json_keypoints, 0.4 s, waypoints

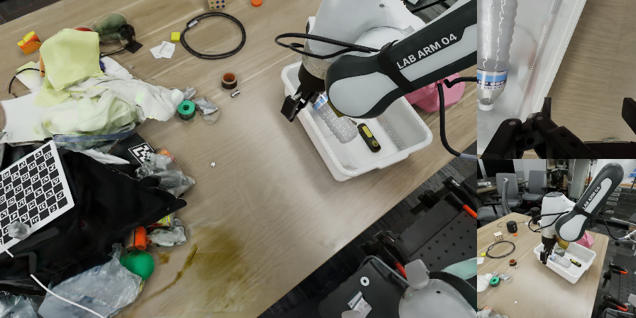R 544 132 160, 9 3 -100, -20 98 1, 72. Camera 245 499 794, 38 -25 -89, -55 -84 0
{"arm": {"points": [533.3, 129.0, 279.8, 553.1, 87.1, 159.9, 534.6, 177.4, 160.7]}}

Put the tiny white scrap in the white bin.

{"arm": {"points": [586.2, 281.1, 234.8, 608.7, 240.9, 114.8, 567.9, 323.3, 114.8]}}
